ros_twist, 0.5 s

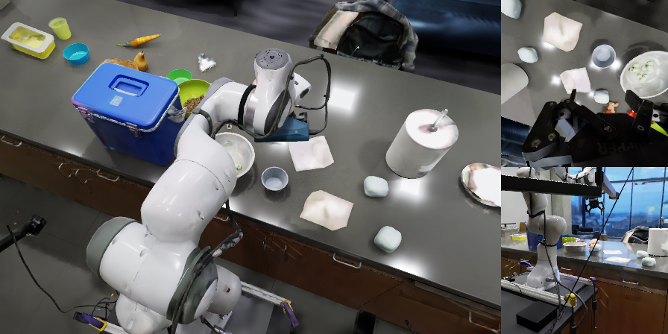R 469 -105 321, 18 -11 -98, -22 96 -15, 88. Camera -138 -203 1141, 49 16 -86, 32 -95 0

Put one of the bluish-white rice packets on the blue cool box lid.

twist: {linear: {x: 0.036, y: -0.137, z: -0.068}, angular: {x: 0.10, y: -0.12, z: -0.64}}
gripper: {position: 0.088}
